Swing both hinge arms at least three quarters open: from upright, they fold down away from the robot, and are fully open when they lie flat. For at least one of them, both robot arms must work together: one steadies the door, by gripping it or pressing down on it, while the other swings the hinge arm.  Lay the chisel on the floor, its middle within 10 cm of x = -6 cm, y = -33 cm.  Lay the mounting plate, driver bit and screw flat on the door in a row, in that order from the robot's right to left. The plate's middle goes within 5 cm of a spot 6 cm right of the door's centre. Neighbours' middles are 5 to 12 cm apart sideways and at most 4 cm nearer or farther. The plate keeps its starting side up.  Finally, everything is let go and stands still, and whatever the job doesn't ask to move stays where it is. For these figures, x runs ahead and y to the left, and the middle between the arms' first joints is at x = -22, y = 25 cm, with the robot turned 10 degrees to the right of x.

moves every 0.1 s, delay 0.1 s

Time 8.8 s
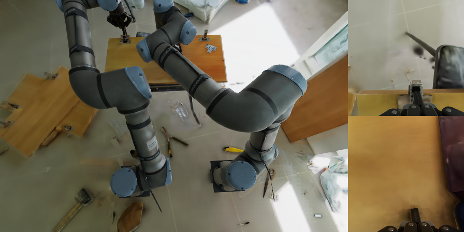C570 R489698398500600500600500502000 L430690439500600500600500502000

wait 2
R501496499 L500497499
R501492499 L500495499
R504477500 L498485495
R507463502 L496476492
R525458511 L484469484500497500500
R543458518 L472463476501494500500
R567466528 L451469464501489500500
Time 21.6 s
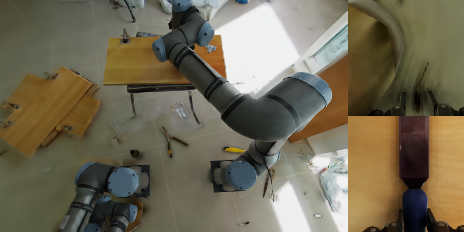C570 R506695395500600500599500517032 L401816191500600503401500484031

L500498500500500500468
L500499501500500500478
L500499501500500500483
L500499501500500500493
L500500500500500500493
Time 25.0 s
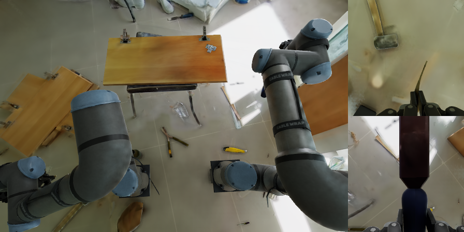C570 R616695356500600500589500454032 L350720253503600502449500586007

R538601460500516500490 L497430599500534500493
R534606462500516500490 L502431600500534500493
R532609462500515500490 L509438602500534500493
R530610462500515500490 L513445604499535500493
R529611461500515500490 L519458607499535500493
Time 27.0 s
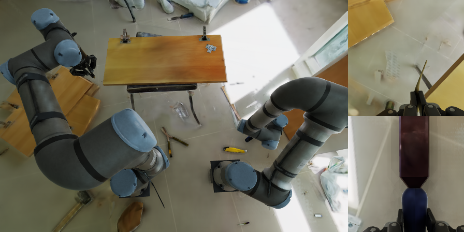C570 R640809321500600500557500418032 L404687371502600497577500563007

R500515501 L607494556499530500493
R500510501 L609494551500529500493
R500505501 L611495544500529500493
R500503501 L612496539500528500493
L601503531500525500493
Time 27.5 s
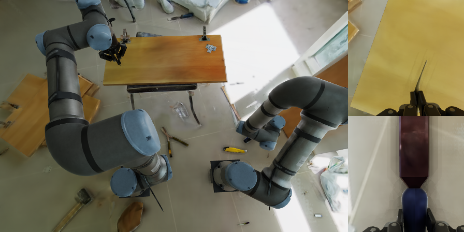C570 R640813321500600500557500418032 L436685386501600497593500537007

L590509524500522500493
L567520516500516500493
L546528511500511500493
L528530507500507500493
L515531503500504500493
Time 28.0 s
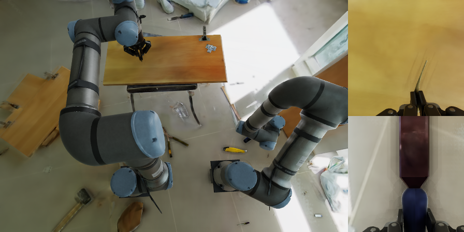C570 R640813321500600500557500418032 L458689392501600497598500519007

L508525501
L504520500
L502514500
L501509500
L501506500
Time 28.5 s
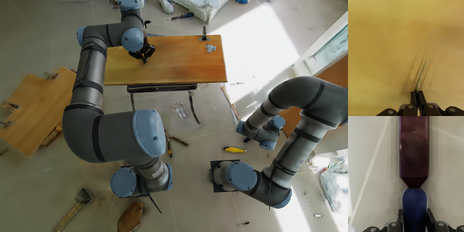C570 R640813321500600500557500418032 L460695392501600497598500517007

L500504500
L500502500
hold
hold
hold
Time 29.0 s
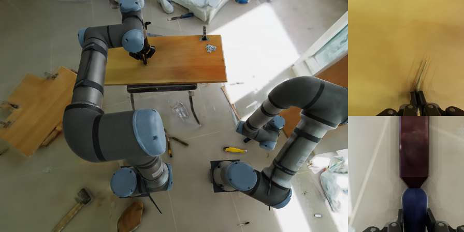C570 R640813321500600500557500418032 L460696392501600497598500517007

hold
R501499500500500500526 L500499500500500500519
R501499500500500500526 L500499500500500500519
R501499500500500500526 L500499500500500500519
R501499500500500500526 L500498501500500500519
R500496500500500500520 L500496501500500500512
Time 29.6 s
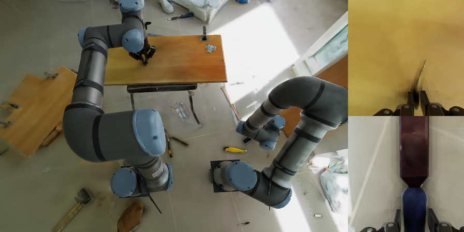C570 R641813321500600500557500418053 L460696392501600496599500517026

R500494500500500500505 L500494500
R500483499 L500485500
R501472498 L499477499
R506457489 L493465491
R512446481500501500500 L486455484
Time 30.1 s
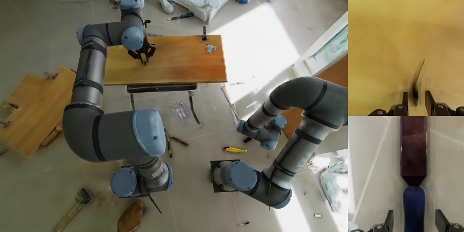C570 R641808321500600500557500418058 L460692392501600496599500517026

R522438464500503500500 L472449468
R531434450500504500500 L460446454
R538438433500505500500 L449449442500498500508
R542443420500506500500 L442453433500497500508
R541452408500507500500 L439460428501496501522
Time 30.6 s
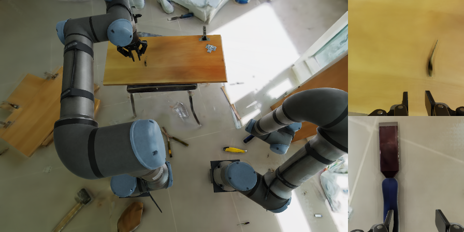C570 R649789308500600500554500416058 L450677381501600496598500518026

R539459400500507500500 L438466426501495501522
R533467393500508500500 L437471425502494501530
R527472389500508500500 L437474425502493501528
R518477386500508500493 L438476425502493500532
R511480384500508500493 L438477426502492500528
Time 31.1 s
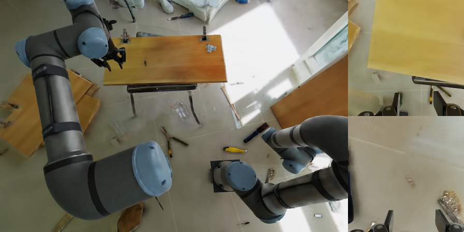C570 R660778276500600500547500412058 L430667359500600498597500523058

R501484383500508500480 L444480432501493500527
R493488383500509501480 L449482438501493500523
R483492383500509501480 L461486452501495500516
R475496385500509501481 L471490464501496500512
R465501387500509500492 L482494477501498500505
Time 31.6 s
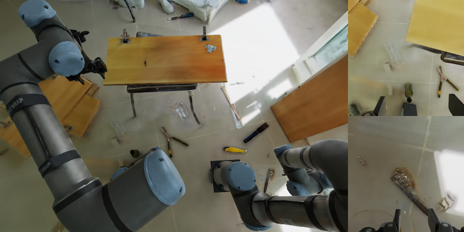C570 R659774241500600500539500408038 L414661341500600500595500530085

R457505390500509500494 L490497486
R448509395500509500500 L495499493
R440513399500509500500 L498500496
R431519406500509500500 L499501498
R424523411500509500500
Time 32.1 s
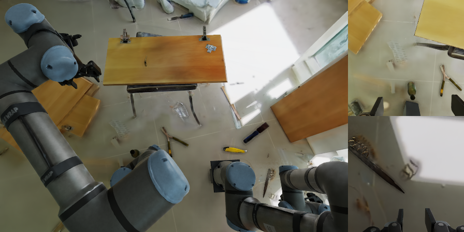C570 R645776209500600500531500405032 L412660338500600500595500531087

R419529420500509500500
R415533427500509500500
R420540441500508500500
R427544452500507501500
R445545467500505501500
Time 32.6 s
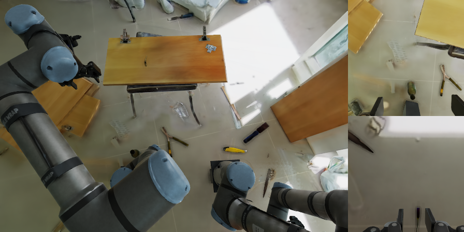C570 R621785186500600500522500402032 L412660338500600500595500531087

R461544478500503501500
R476536488
R487528493
R493518497
R496511499
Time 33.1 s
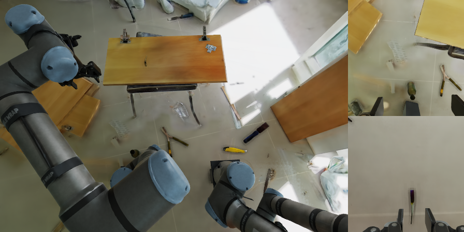C570 R611796181500600500519500402032 L412660338500600500595500531087

R498506500
R499503500
R500502500
hold
hold
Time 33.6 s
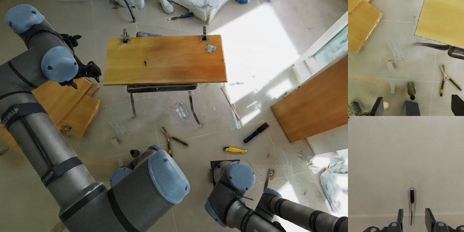C570 R611797181500600500519500402032 L412660338500600500595500531087

hold
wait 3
R500505500
R500510500
R501524499501501500500
R501537499501502500500
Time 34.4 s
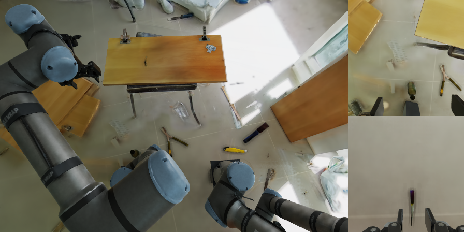C570 R611799181499600500519500402032 L412660338500600500595500531087

R501543498
R501546499
R500539499
R500532500
R500523500
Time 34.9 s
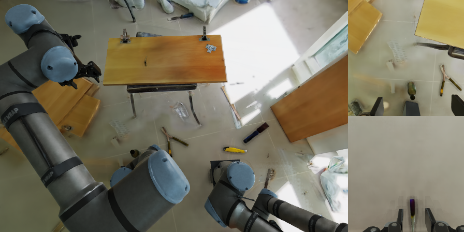C570 R611811181499600501518501402032 L412660338500600500595500531087

R500516500
R500511500
R500507500
R500504500
R500503500
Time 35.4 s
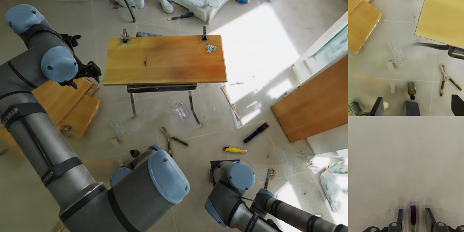C570 R611815181499600501518501402032 L412660338500600500595500531087

hold
hold
hold
hold
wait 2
R500499500500500500468
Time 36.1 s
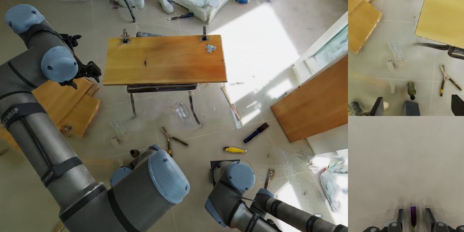C570 R611816181499600501518501402032 L412660338500600500595500531087

R500499500500500500468
R500499500500500500468
hold
R500499500500500499481
R500499500500500500493
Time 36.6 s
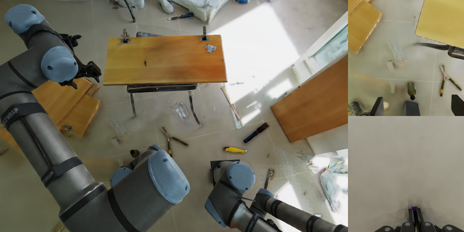C570 R611816181499600501518501402007 L412660338500600500595500531087

R500500500499500500493
R500500500499500500493
hold
hold
hold
